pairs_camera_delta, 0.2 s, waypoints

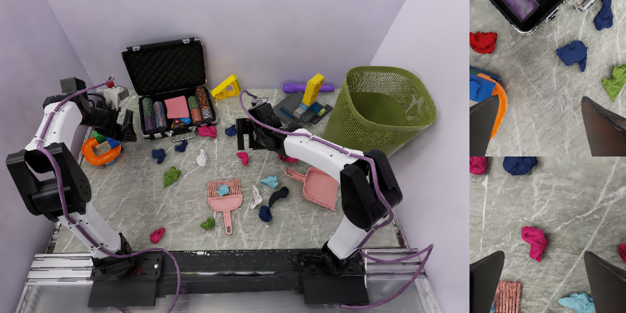R 63 -52 899, -22 -19 96, 98 -9 20, 88. L -373 -78 874, 36 2 93, 88 32 -34, 88. Camera 858, 2 -52 -86

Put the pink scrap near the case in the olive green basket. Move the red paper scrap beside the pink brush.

R: position x=-48 y=-28 z=+9 rotation rx=+4.1 ry=-4.6 rz=-8.4 | L: position x=-10 y=-8 z=+15 rotation rx=-2.7 ry=+1.1 rz=+10.2
